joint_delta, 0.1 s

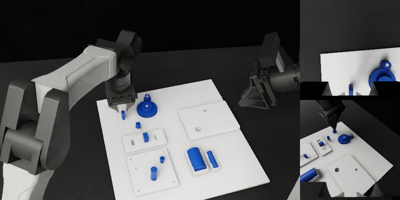R joints -26 103 83 -64 -55 -83, 360 -300 132, 41 71 -57, 87 -50 0, 24. L joints -30 132 115 -52 -13 -31, 442 14 50, 42 2 -91, 5 -100 1, 21. Camera -126 4 706, 67 -8 -74, -13 -99 0

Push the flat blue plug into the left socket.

L501514485523501497501
